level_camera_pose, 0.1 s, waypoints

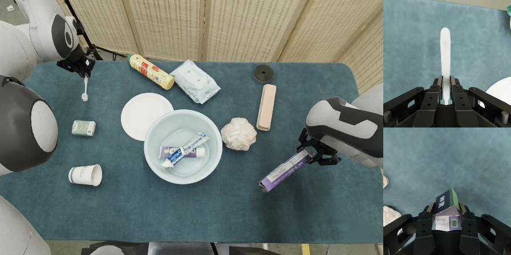R 376 744 213, -17 98 -12, 55 0 -84, 35. L -382 737 514, 0 100 0, 100 0 9, 10. Camera 860, 1 93 38, 100 -1 0
R594686303483598488555500416035 L404684379500600500600500509010

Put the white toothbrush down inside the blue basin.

R594686303483598488555500417035 L411670374500600500600500491000
